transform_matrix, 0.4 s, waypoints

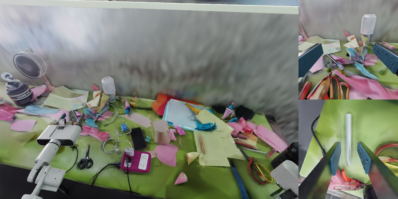R 222 -538 32, 0 0 -100, 92 39 -1, 29. L 579 412 146, 99 0 -13, 0 -100 -1, 94. Base. Camera 56 -1 730, 75 0 -66, 0 -100 0
right matrix: -0.386 0.922 -0.004 0.222 0.922 0.386 -0.004 -0.538 -0.002 -0.005 -1.000 0.032; gripper: 0.029
left matrix: 0.128 -0.003 0.992 0.579 -0.011 -1.000 -0.002 0.412 0.992 -0.011 -0.129 0.146; gripper: 0.094
base: 0.000 0.000 0.000

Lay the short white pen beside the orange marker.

right matrix: -0.386 0.923 -0.006 0.220 0.923 0.386 -0.002 -0.537 0.001 -0.007 -1.000 0.015; gripper: 0.022
left matrix: 0.128 -0.003 0.992 0.579 -0.010 -1.000 -0.001 0.412 0.992 -0.009 -0.128 0.146
